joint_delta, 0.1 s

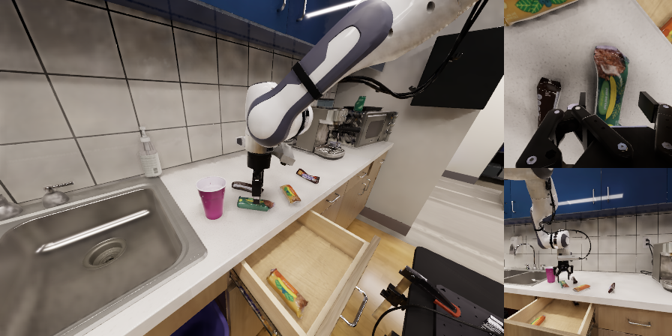R joints -3 29 7 -108 -5 136 -36, 629 46 232, -1 0 -100, -66 75 1, 70. Camera 313 381 553, 65 -63 -42, -68 -73 3

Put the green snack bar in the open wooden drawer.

R503519496499498526511499
